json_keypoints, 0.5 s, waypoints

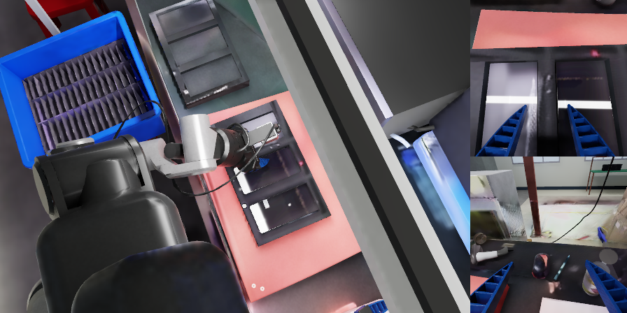R 437 -213 245, 95 15 -29, 15 -99 -1, 102. L 318 286 86, 58 2 -82, 3 -100 0, 57. Camera 137 -8 1158, 10 27 -96, 94 -35 0
{"right": {"points": [323.3, -231.1, 279.1, 427.7, -152.9, 245.6, 446.1, -273.7, 243.8]}, "left": {"points": [248.6, 283.8, 184.0, 319.0, 247.5, 86.0, 316.4, 324.5, 85.9]}}

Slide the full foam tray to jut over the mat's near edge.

{"left": {"points": [248.4, 283.6, 184.1, 318.7, 267.7, 86.5, 317.5, 304.1, 86.4]}}
